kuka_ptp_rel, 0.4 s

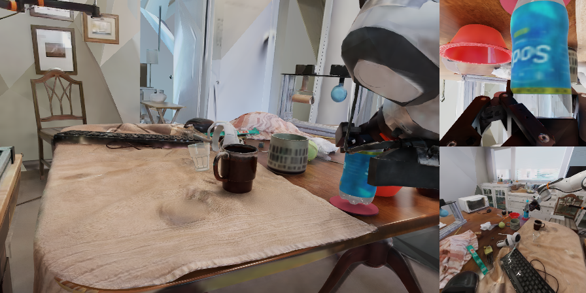R joints -48 65 17 -59 45 104 -119, 709 -283 116, 43 75 -49, -87 50 -1, 60. Camera 211 -660 232, 45 86 -23, 89 -45 7

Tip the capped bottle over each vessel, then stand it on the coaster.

PTP_REL {A1 0.30, A2 0.08, A3 -0.39, A4 0.22, A5 0.39, A6 -0.14, A7 -0.02}
GRIP(19.5)
